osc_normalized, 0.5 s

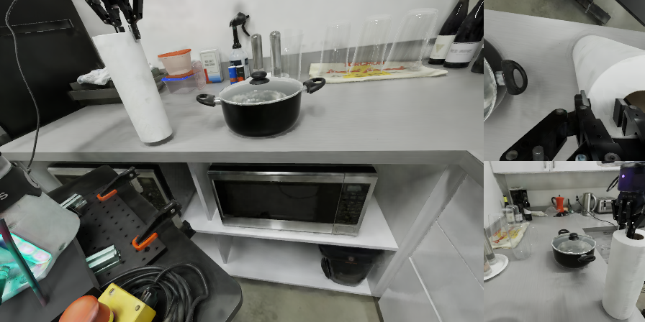R 367 163 283, -2 -1 -100, -61 79 0, 27. Camera 113 -427 284, 56 59 -58, 65 -75 -13

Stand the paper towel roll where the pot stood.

[-0.005, 0.011, -0.095, 0.007, 0.001, -0.002, 1.00]
